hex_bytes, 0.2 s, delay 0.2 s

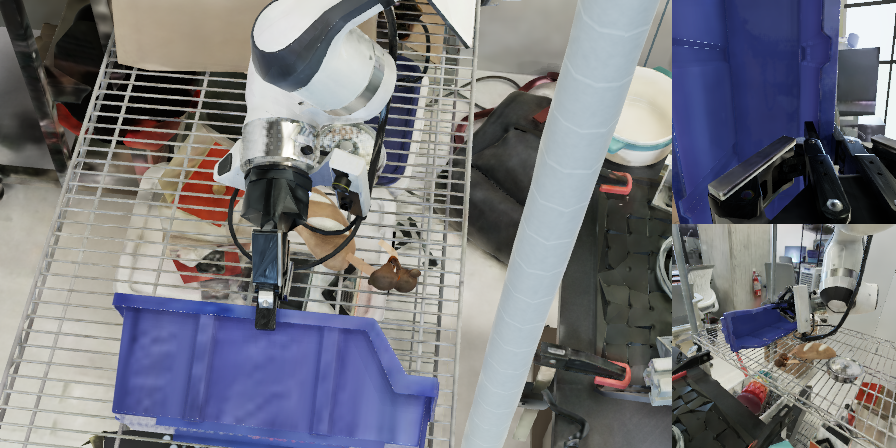R -72 994 529, -5 26 -97, -6 -97 -25, 14. Camera 1130, 0 84 55, 100 0 0

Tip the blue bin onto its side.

7FA7F47FD80080080072E
